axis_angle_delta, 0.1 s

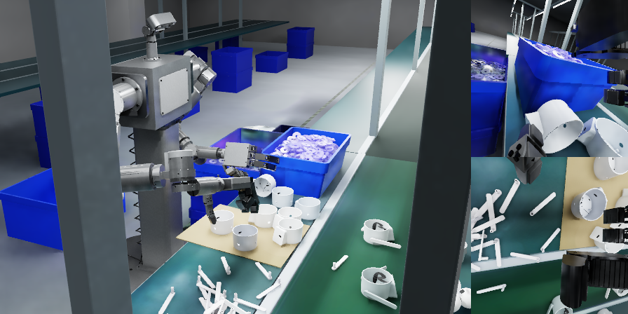R 453 -367 185, 1 -8 -100, -70 -72 5, 112, tips -59 -33 151, -96 -160 147, -72 -180 144, -6 -90 64. L 366 181 130, 19 72 -67, 89 16 43, 112, tips -60 54 144, -87 180 129, -66 207 125, -11 105 33. Camera 939 -1681 887, -32 88 -34, 94 34 0

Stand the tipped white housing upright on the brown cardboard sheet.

right position: -0.2 0.4 -0.2; rotation: -0.29 -0.52 0.80 0.1; gripper: 11.5; thumb: 0.0 0.0 0.0; middle: 0.0 0.0 0.0; ring: 0.0 0.0 0.0
left position: 0.0 0.0 0.0; gripper: 11.4; thumb: 0.0 0.0 0.0; index: 0.0 0.0 0.0; ring: 0.0 0.0 0.0
